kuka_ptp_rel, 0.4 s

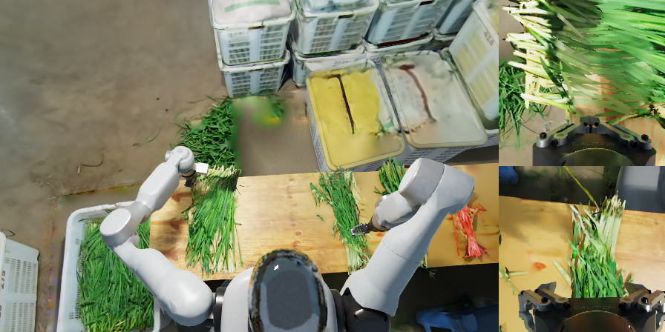R joints -106 -69 8 120 -41 5 9, 279 -378 111, -1 1 -100, -18 98 1, 101. L joints -2 -41 50 -71 10 16 69, 513 343 11, 1 2 -100, -99 12 -1, 0. Camera 22 51 1371, 40 3 -92, 2 -100 -2

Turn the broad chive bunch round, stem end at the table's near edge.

L: PTP_REL {A1 -2.27, A2 -4.21, A3 3.25, A4 -0.83, A5 1.22, A6 -1.84, A7 0.75}
